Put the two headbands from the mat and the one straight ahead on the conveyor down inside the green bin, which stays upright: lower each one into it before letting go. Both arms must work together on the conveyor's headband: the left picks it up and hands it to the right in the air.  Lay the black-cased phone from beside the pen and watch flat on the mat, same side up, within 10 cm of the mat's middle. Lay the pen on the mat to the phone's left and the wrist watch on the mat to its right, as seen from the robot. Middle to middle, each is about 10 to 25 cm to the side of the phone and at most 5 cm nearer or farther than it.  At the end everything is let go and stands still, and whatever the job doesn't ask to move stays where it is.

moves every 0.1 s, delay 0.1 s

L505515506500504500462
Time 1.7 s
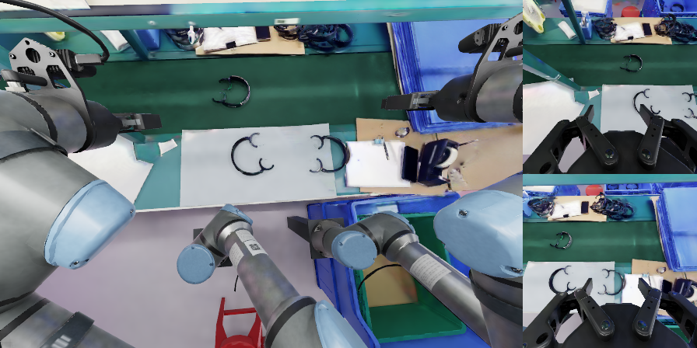C580 R589596307496587549600501507087 L435598294497588547600499508088

L510529511500507500462
L517550520500514500464
L519559523499517500480
L523569529499523500495
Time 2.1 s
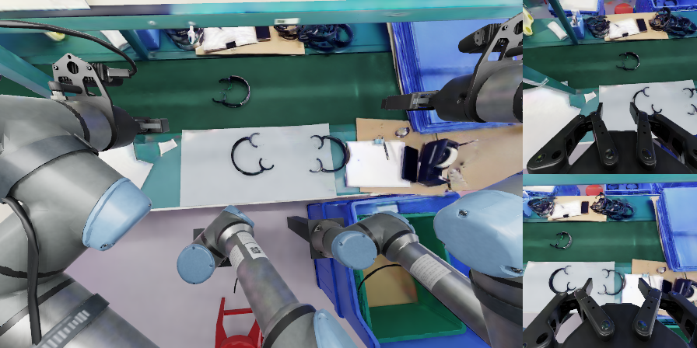C580 R589596307496587549600501507087 L439609299502588547600499498053

L524570531499525500500
L526570536499528500500
L527569538499529500500
L527565543499531501500
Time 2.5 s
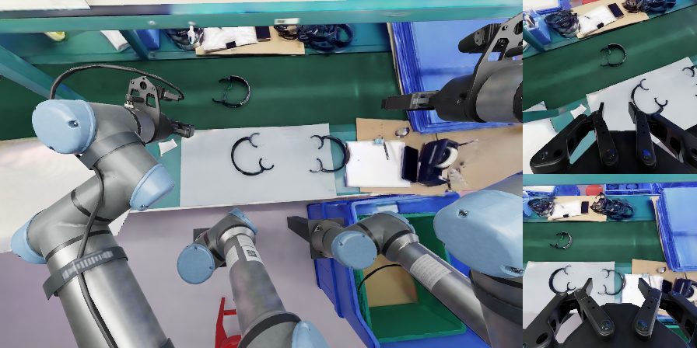C580 R589596307496587549600501507087 L448634311516589543594499466050

L527563545499531501500
L528559550499531501500
L528557552500531500500
L528552556500530500500
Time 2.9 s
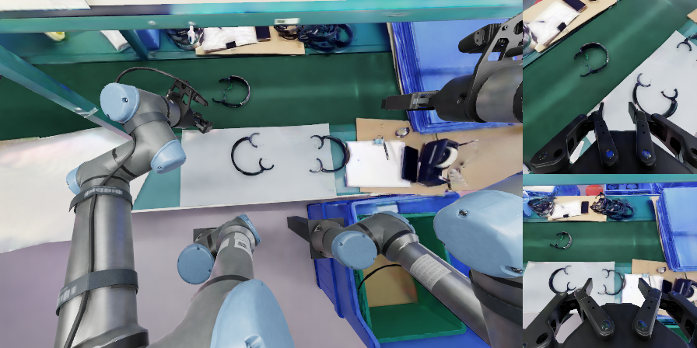C580 R589596307496587549600501507087 L459659330532589532571500430050

L527550558500529501500
L526542558500525501500
L524538555500522501500
L520530548500516500500
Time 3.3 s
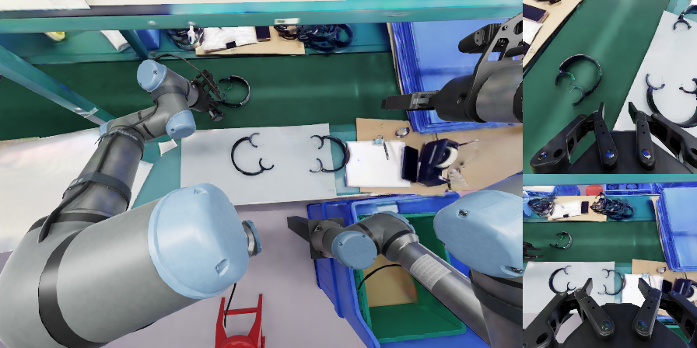C580 R589596307496587549600501507087 L467674348539590521548500412050

L518525543499513501500
L513518532500509500500
L511515527500508500500
L506508513500504500500
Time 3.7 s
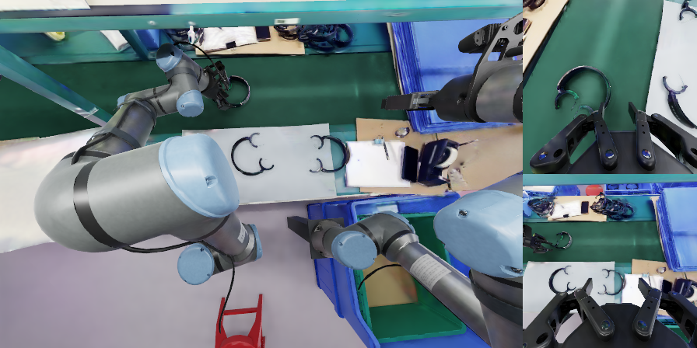C580 R589596307496587549600501507087 L473682362541590514533500406050

L503503507
hold
hold
hold
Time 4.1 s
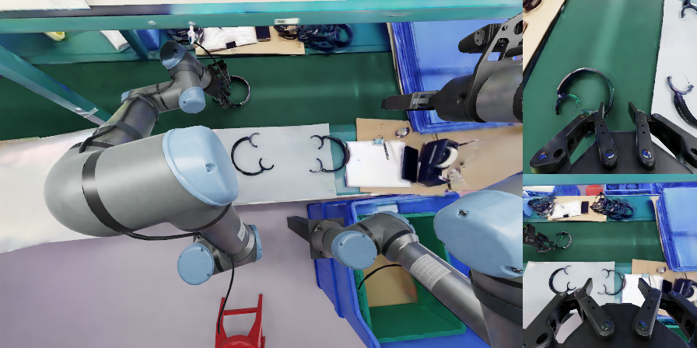C580 R589596307496587549600501507087 L474684365541590513531500405050

L503513504500504500500
L506527508500508500500
L510536508500507500500
L511533506500503500500
L510525503
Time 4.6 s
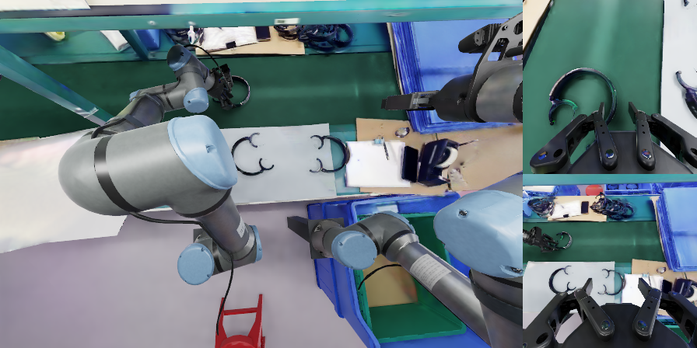C580 R589596307496587549600501507087 L476693367542590511524500403050

L508520502
L506513501
L504509500
L502505500500500500460
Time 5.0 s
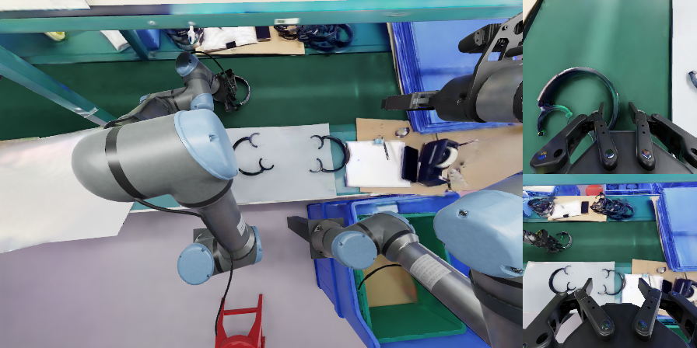C580 R589596307496587549600501507087 L478698368542590511524500403050

L501503499500500500460
L501502499500500500460
L501501499500500500468
L501500499500500500483
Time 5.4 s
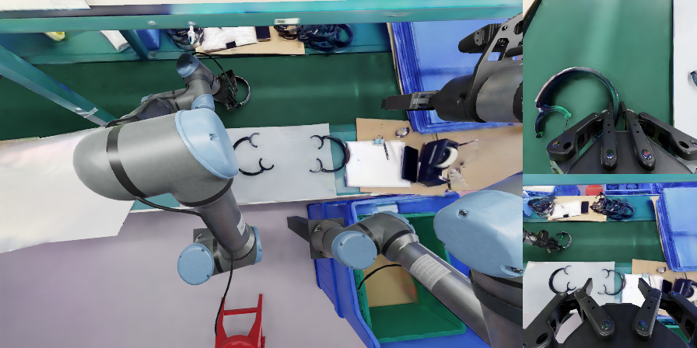C580 R589596307496587549600501507087 L479699368542590511524500403014

L501500499500500500487
L500501499500500500487
L500500500500500500487
hold
R496511501499499500460 L501485498
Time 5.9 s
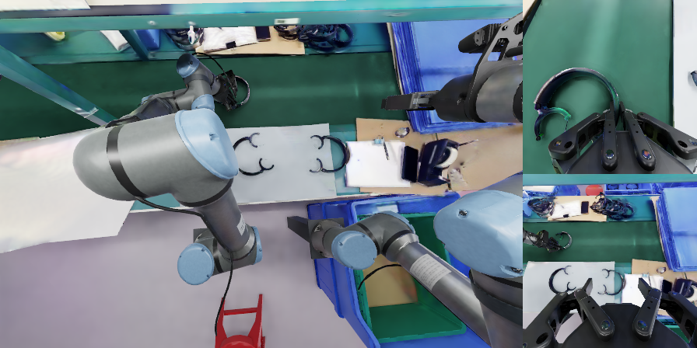C580 R589596307496587549600501507087 L479699368542590511524500403013

R492522501497498500460 L502470496
R486538502494496499460 L509453482500503500490
R483545502493495499475 L515448470500506500490
R480555503490493498490 L525459447500512500490
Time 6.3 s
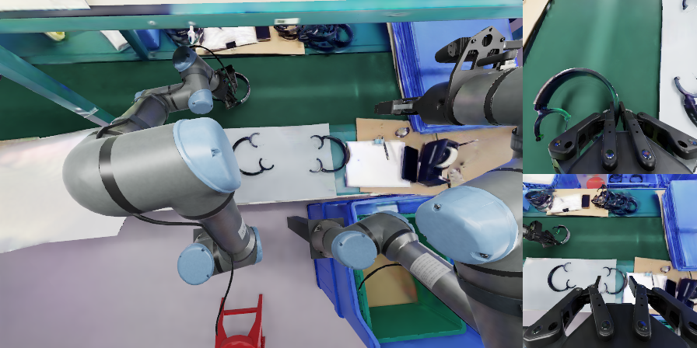C580 R586604308495589545599501510051 L480688364542590510523500403013

R478559503489492498500 L530474436500515500490
R475562503486490497500 L534488426500519500490
R472562502486490497500 L534490426500521500490
R468559502486489497500 L534492425500523500490
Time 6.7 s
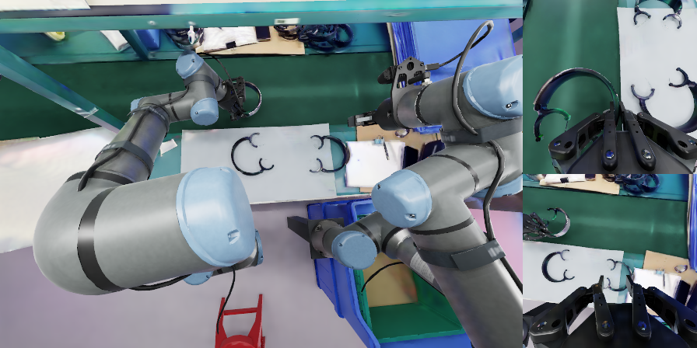C580 R578625309494595531598500520046 L491679341544590501503499400013

R465557501486490496500 L534492425500523500490
R460550501487490496500 L534493425500522500490
R458546500488491496500 L534492426500522500490
R457536499490492497500 L532493430500519500490
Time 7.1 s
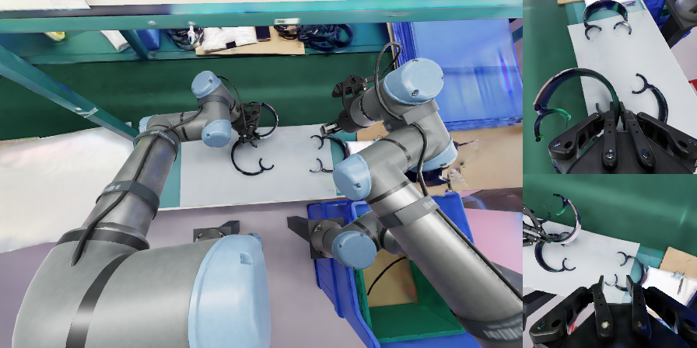C580 R565645309495599513595500533046 L504677314542590489475499403013

R459530498492494497500 L529493435500517500490
R462519498494495497500 L524495446500512500490
R466514498495496497500 L521495453500510500490
R472507499496497498500 L516497464500505500490
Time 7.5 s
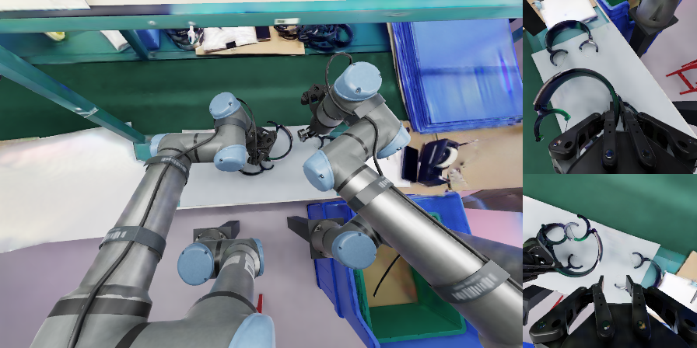C580 R550656308499600502591500541046 L515674290539590480456499410013

R477506499497498499500 L514497470
R487502499 L507498484
R494501499 L504499494
hold
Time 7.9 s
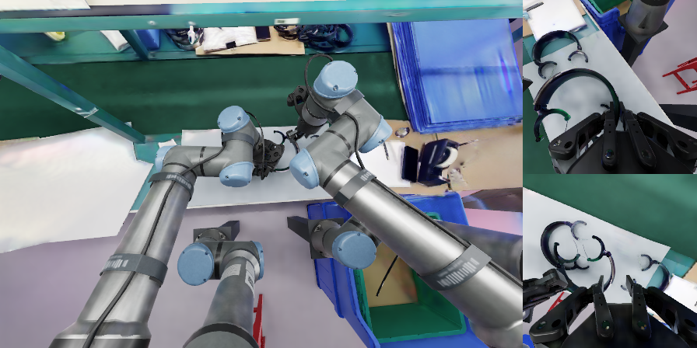C580 R544657308500600500591500542046 L518673283539590479454499411013

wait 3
R498514502500498500500
R497529504500495500500
R498539503500496500500
R499537502
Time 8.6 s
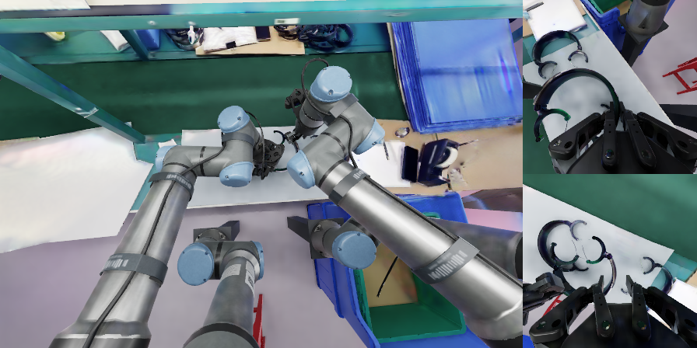C580 R543663309500600500589500545046 L518673283539590479454499411013

R501529500
R501523500
R501514499
R501510500
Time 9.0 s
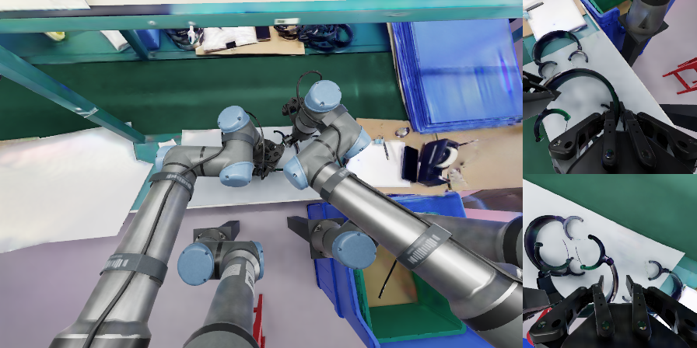C580 R543673309500600500589500546046 L518673283539590479454499411013

R501505500500500499460
R501503500500500499460
R501501499500500499460
R501501499500500500471
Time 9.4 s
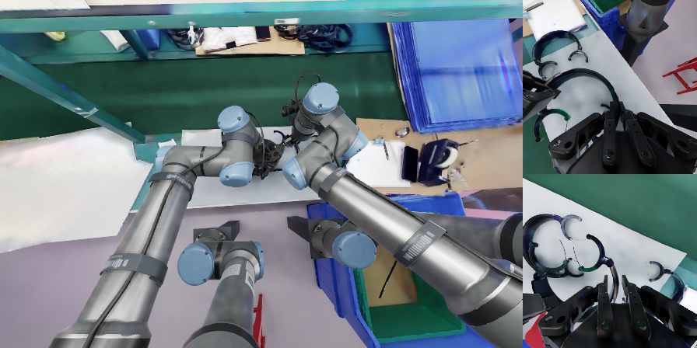C580 R543674309500600500589500546022 L518673283539590479454499411013

R501501499500500500485
R500501499500500500488
R500500499499500500488
R500500499499500500488
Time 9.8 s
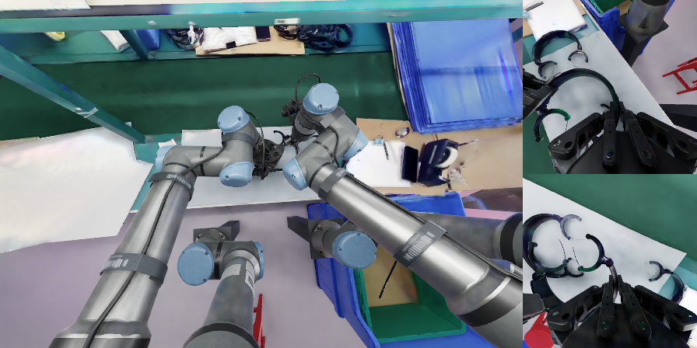C580 R543674309500600501589499546012 L518674283538590479454499411013

L500499500501499500527
L500499500501499500527
L496491502501500500527
L493485503499500500516
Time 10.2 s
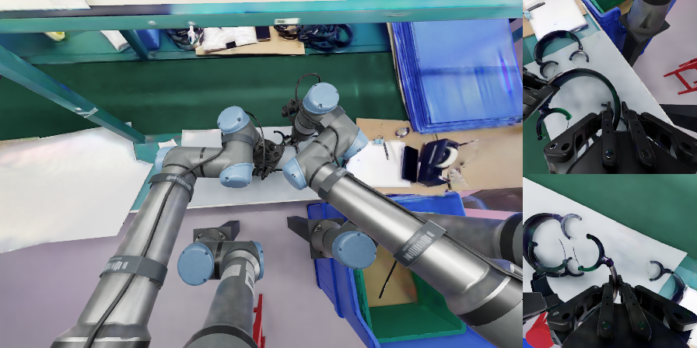C580 R543674309500600500589500546012 L518673283539590480454500411030

L489476506
L488474506
L488475506
L490478505
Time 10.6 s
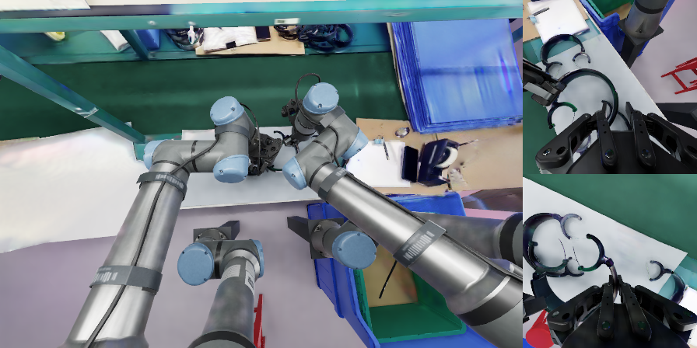C580 R543674309500600500589500546012 L515665284539590479454499411040

L494487503
L497494501
hold
hold
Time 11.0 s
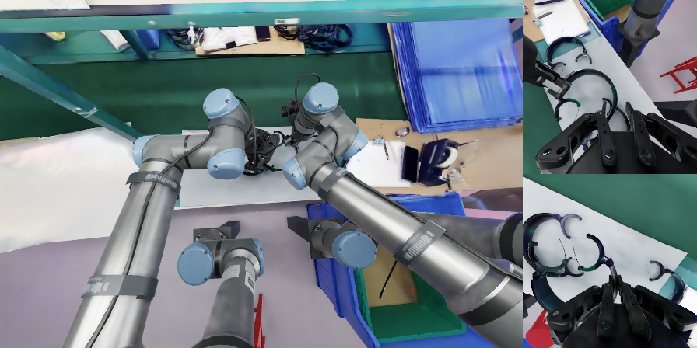C580 R543674309500600500589500546012 L513661285539590479454499411040

R518498497 L483499506501491500500
R535495493 L466498512501482500500
R559492488500502500490 L452497517501471500500
R569490486500504500490 L451497517500468500500
R582489482500510500490 L453498517500465500540
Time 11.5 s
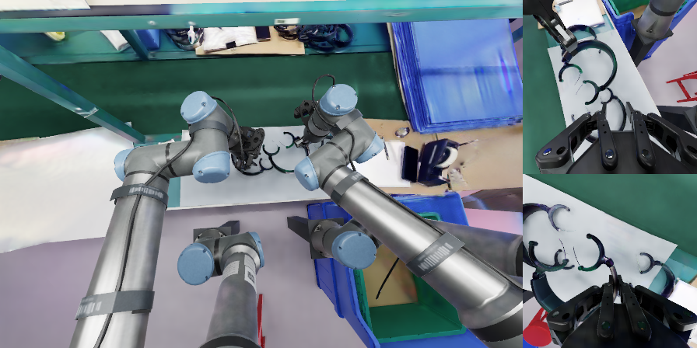C580 R560672306500600500590500544012 L499660290543590492482500402040

R587488479501513500490 L455498516500465500540
R590488475501517500490 L458498515500465500540
R590489473500517500490 L459498514500466500534
R589491469500519500490 L460499514500466500522
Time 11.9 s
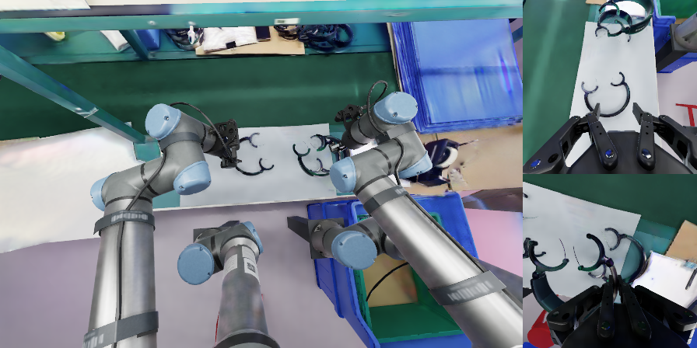C580 R588668299500600500596500529012 L485659296543590508520500402072

R587492466500519500490 L461499514500465500510
R585493461500521500490 L460498514500465500500
R584494458500521500490 L460498514500465500500
R581495452500523500490 L459498514500465500500
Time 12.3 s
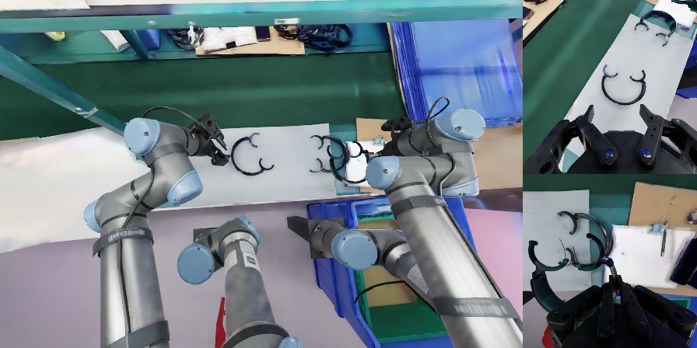C580 R619665287500600500600500505012 L471659301535590526559500419088

R579496448500523500490 L458499514500465500500
R572498442500524500490 L456499514500465500500
R569500438500524500490 L454499515500465501500
R563502432501524500490 L454499515500468500500
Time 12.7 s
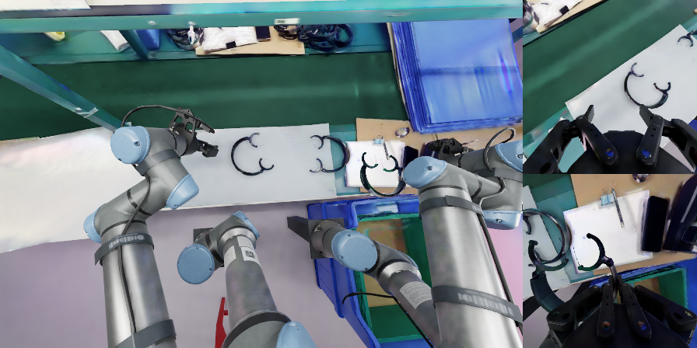C580 R647664267500600500597500475012 L455658306521590538588500452088

R560502428500525500490 L454499515500471500500
R553503423500525500490 L462499511500478500500
R550503421500525500490 L469498510500483500500
R545505417500525500490 L483499505500491500500
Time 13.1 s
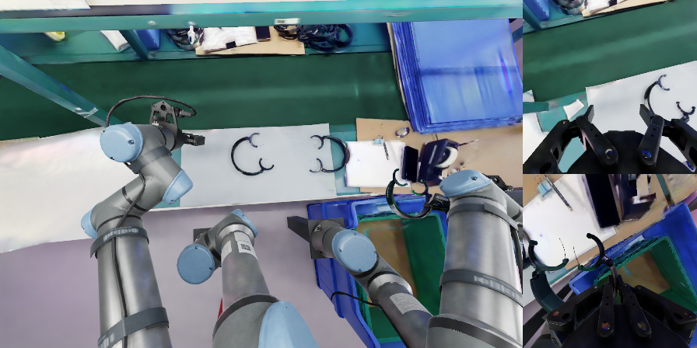C580 R668665241500600500585500447012 L440658311507590543599500484088

R541505416500525500490 L492499503500496500500
R536506414500526500490
R534506412500525500490
R531507411500525500490
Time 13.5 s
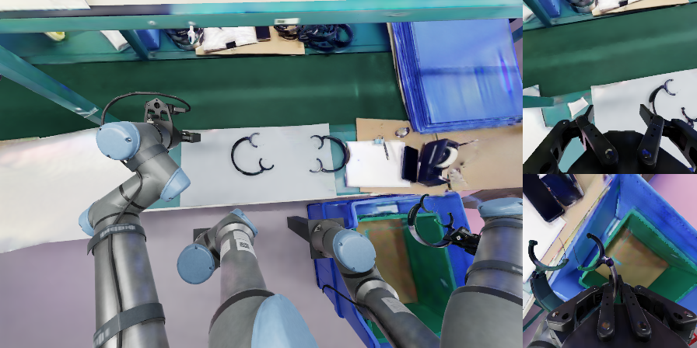C580 R683667211500600500564500423012 L437657312504590543599500489088

R529507412500524500490
R528515412500524499490
R528521413500523500490
R526537419500522500490
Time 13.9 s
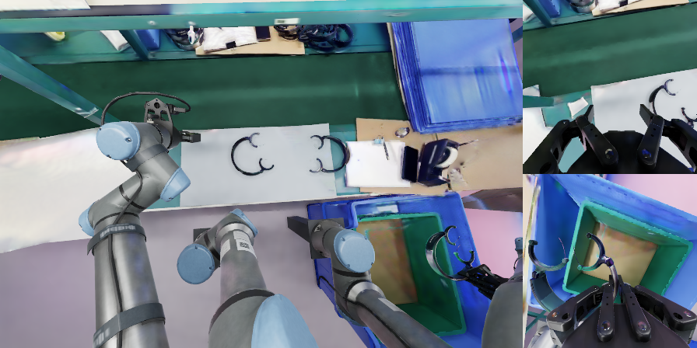C580 R693671179500600500538500407012 L437657312504590543599500489088

R525546424500522500490
R520564437500521500490
R517573447500521500490
R511585465500519500490
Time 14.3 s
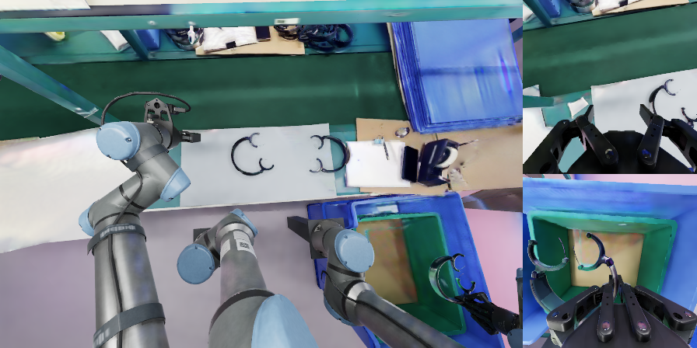C580 R702689153500600500511500401012 L437657312504590543599501489088

R508589474500518500490
R503592488500516500490
R500594494500516500490
R499593500500511500490
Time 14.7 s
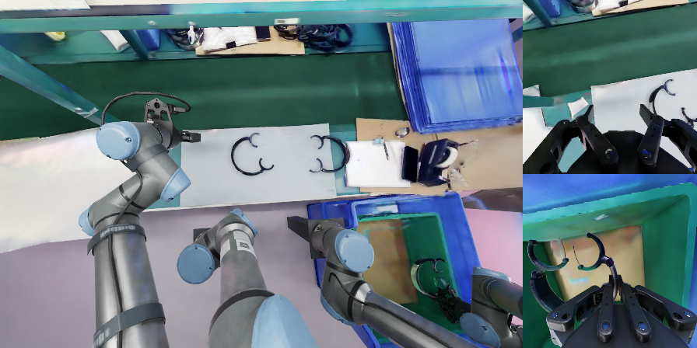C580 R705721144500600500489500401012 L437657312504590543599501489088

R499591500500507501490
R499582500
R499574500
R499561501
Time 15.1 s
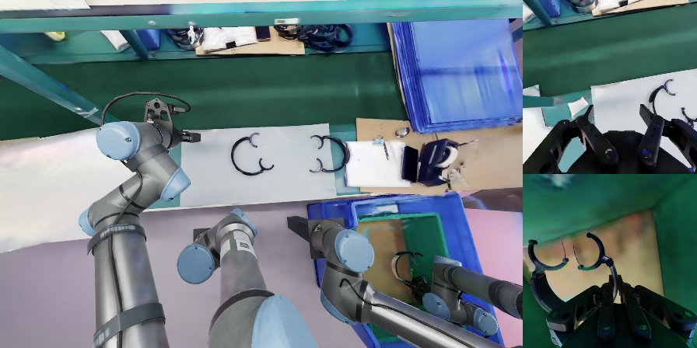C580 R705755144500600500481500402012 L437657312504590543599501489088

R500554500
R500540500
R500533500
R499520501
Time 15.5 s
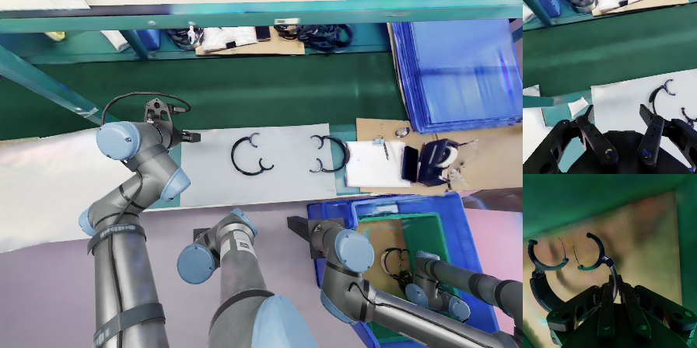C580 R705770144500600500481500402012 L437657312504590543599501489088

R500514501
R500505501500500500524
R500503500500500500524
R500500500500500500524
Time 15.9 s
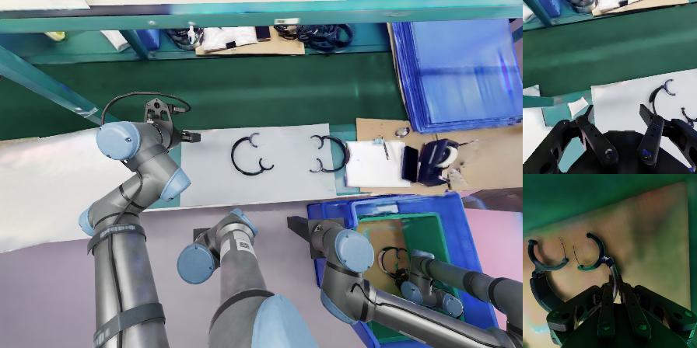C580 R705775144499600500481500402021 L437657312504590543599501489088

R500500500500500500515
hold
hold
hold
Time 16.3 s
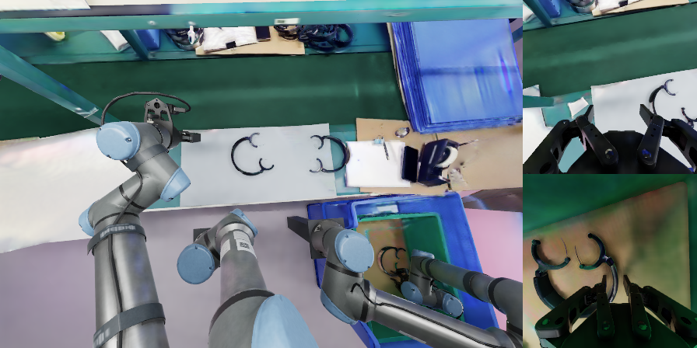C580 R705775144500600500481500402035 L437657312504590543599501489088

R500484500
R500467500
R501443500
R501432500
R501421500500499499500
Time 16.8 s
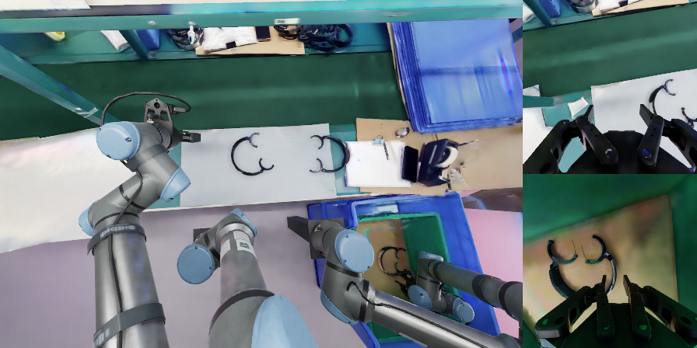C580 R704762144499600500481500402036 L437657312504590543599501489088

R501418500
R501416500500496498500
R500416500500495498500
R499417505499494498528
